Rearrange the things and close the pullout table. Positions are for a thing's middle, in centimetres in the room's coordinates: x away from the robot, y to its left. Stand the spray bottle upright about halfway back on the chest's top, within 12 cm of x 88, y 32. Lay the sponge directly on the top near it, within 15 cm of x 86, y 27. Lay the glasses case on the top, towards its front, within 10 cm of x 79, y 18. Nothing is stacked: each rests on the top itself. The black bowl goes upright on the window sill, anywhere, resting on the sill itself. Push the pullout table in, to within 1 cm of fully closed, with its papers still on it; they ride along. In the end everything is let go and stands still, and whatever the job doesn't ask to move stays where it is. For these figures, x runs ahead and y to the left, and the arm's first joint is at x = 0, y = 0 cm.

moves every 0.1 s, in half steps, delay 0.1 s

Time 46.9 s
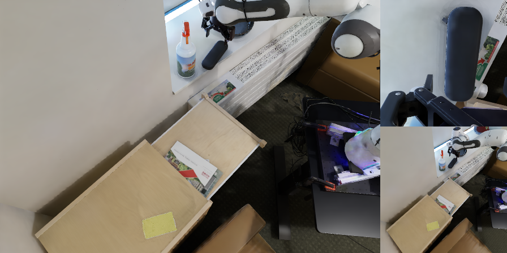C564 R537724465500600500585500447090e624627388

R502522499
R503546501
R503570501
R501586502
R498592505
R496590506
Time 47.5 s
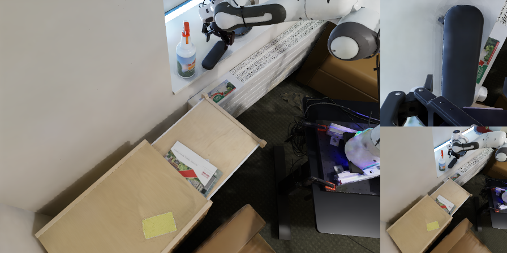C564 R538734465501600498585498447090e623630389

R496582506
R494572507
R493558510
R492546510
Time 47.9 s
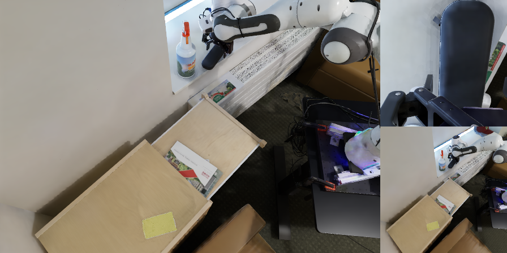C564 R539746464502600498585498447090e622636391

R490528511
R488514512
R488500512503498503460
R488492512503498503460
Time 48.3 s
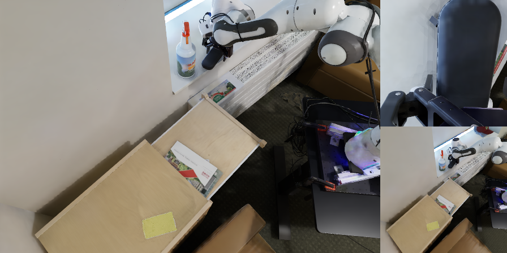C564 R539749464501600498585498447087e621638391

R491492509503498503460
R494496505503500501460
R497500503501500502460
R497502503501500502460
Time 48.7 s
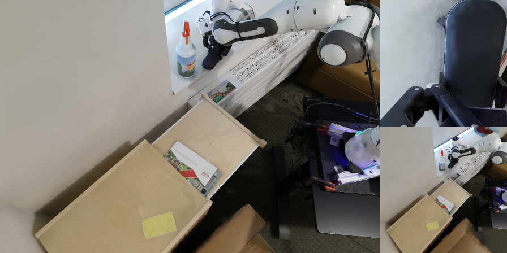C564 R538748465501600499585499447061e621638391

R505476497501500502460
R511450490501500502460
R517428485
R525412477
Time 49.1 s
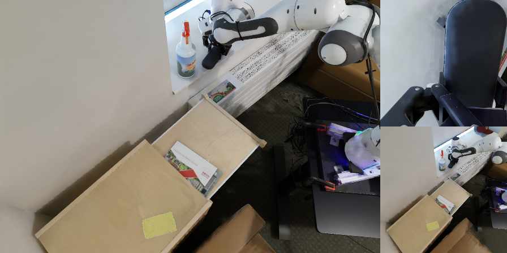C564 R537745466500600500585500447061e622636391

R526428475
R528450474
R527474477
R525488477
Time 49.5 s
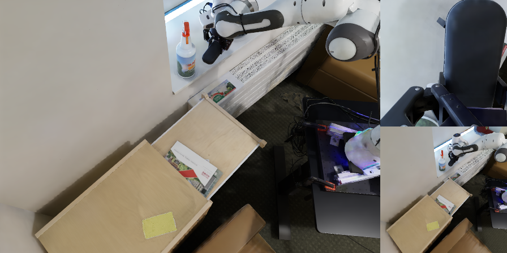C564 R538737465499600501585501447061e623630389

R522494481
R519492484
R516490486
R513492490
